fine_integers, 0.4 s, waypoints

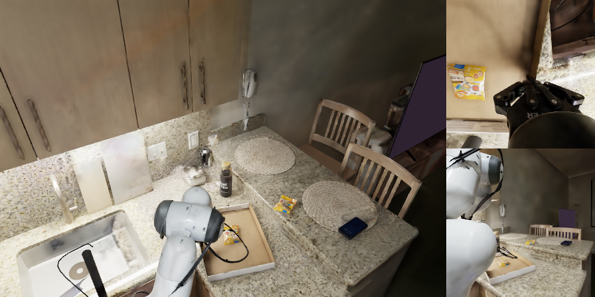R 383 410 23, 1 1 -100, -95 32 -1, 5. Camera -152 -501 1354, 48 66 -58, 80 -59 0
38282,41040,2316,-18202,25373,48,477

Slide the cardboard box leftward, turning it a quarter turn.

38605,38797,2319,-21989,22538,-36,0
